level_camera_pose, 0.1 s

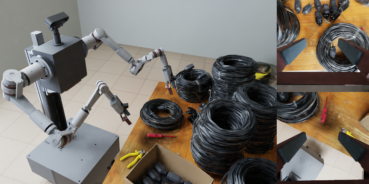R -54 971 1112, 50 87 6, 13 0 -99, 78. L 251 953 1399, 32 94 -13, -38 0 -92, 78. Base. Camera 1133, 0 56 83, 100 0 0
R487743528550587506513500401078 L563738600532594487462500408078 B500500500

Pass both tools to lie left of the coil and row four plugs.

B509497497
